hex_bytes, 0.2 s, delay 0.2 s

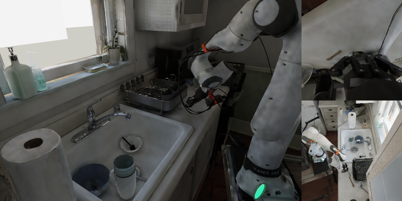R 239 521 989, -40 83 38, -78 -9 -62, 32. Camera 582, 0 44 90, 100 0 0

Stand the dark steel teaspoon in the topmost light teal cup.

88F91F79A79383E84CFF0
